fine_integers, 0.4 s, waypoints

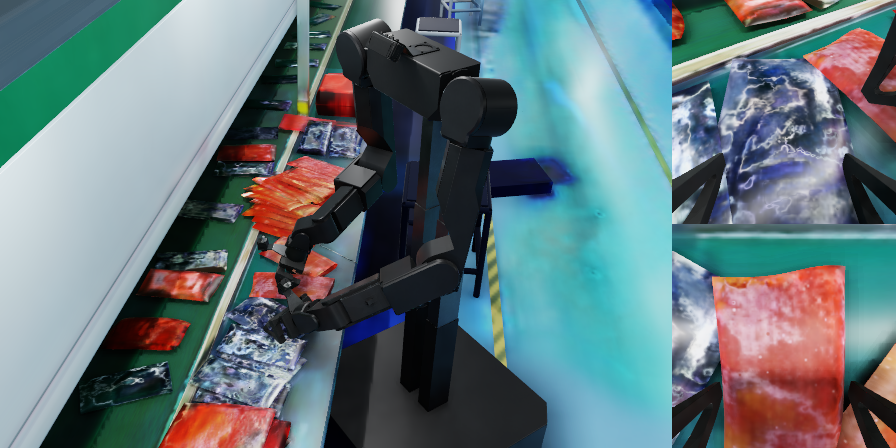R 382 -177 34, 25 -20 -95, -64 -77 0, 99. L 468 -56 21, 27 -78 -56, -95 -32 0, 91. Base. Camera 1058 1139 1225, -44 -70 -56, -84 54 0
38204,-17694,3416,28159,-10244,4674,9943,46762,-5648,2100,19281,-13898,10292,9119,0,0,0

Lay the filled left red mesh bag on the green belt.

38227,-17747,2081,28168,-10245,4618,9923,46708,-5783,1248,19313,-13879,10250,9099,-38,-41,-9
